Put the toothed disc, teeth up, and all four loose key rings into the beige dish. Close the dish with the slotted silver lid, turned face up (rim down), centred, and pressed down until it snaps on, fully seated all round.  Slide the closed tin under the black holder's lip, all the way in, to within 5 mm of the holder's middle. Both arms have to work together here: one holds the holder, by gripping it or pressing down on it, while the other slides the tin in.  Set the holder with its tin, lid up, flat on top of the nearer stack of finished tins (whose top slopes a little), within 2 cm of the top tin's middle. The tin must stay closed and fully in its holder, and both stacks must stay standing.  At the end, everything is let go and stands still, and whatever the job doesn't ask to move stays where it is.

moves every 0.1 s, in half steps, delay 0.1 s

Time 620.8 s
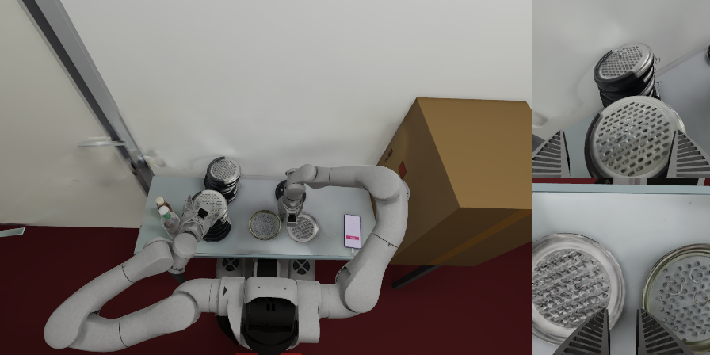C558 R536815386502600501400502501031e601689349 L447770387506562578586536465119e378709269

R660482497e606526411
R655492479499504501500e598536405
R642502463497502500500e584544403
R622510453e569550406
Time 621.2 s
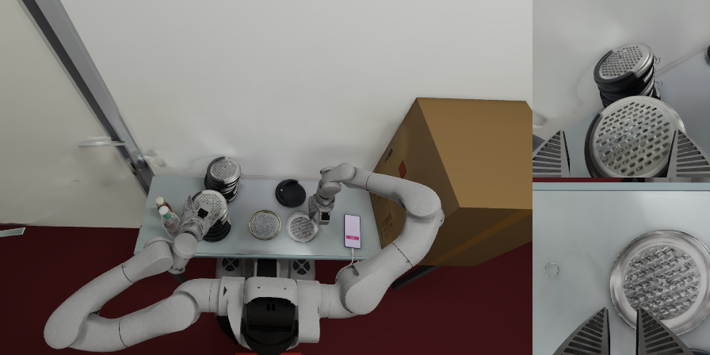C558 R567813385503600501400503502031e621694332 L447770387506562578586536465119e378709269

R599516445496500502500e556552412
R575518447e539548427
R554518457497500503500e527538443
R529510475e513524466
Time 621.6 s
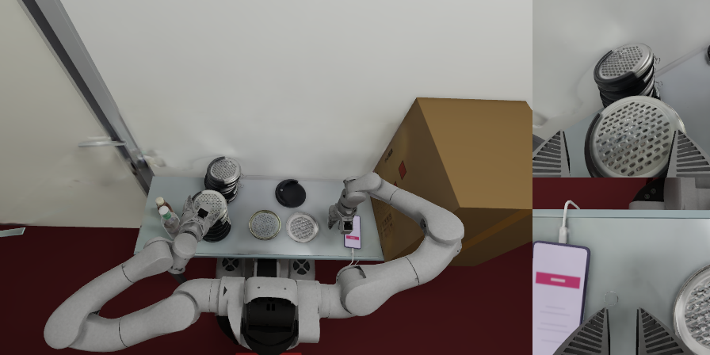C558 R585816376503600499400503502031e630703318 L447770387506562578586536465119e378709269

R514504488e505512486
R507502496
R504502498
R506502497
